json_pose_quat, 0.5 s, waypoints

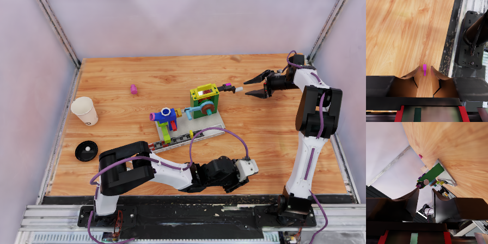R 475 -221 123, 28 85 -45, -62 -19 -76, 35. L 123 -168 42, 22 -82 -53, -97 -26 -1, 29. Camera -179 3 955, 51 4 -86, 1 -100 -4
{"right": {"position": [0.475, -0.221, 0.123], "rotation": [0.522, -0.770, 0.362, 0.062], "gripper": 0.035}, "left": {"position": [0.123, -0.168, 0.042], "rotation": [0.293, 0.690, -0.535, 0.389], "gripper": 0.029}}

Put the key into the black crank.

{"right": {"position": [0.479, -0.202, 0.111], "rotation": [0.518, -0.772, 0.361, 0.067], "gripper": 0.034}, "left": {"position": [0.129, -0.180, 0.033], "rotation": [0.302, 0.683, -0.531, 0.400], "gripper": 0.028}}
